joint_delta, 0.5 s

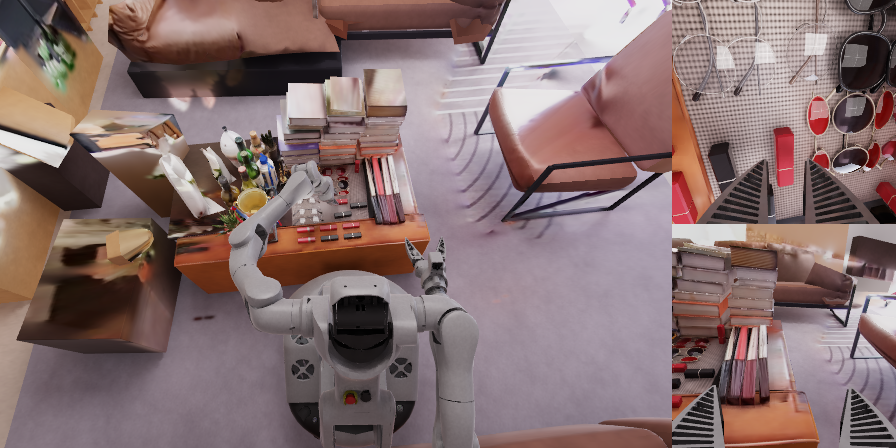R joints -127 3 9 -163 5 -17 5, 342 -277 203, 93 -4 -36, -3 -100 4, 119. L joints -5 32 62 -84 -173 -43 63, 624 48 55, 23 -32 -92, 97 7 22, 34. Camera -192 44 1383, 46 0 -89, -2 -100 -1

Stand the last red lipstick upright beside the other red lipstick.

R500500500500500500500499 L524480485538524530491501
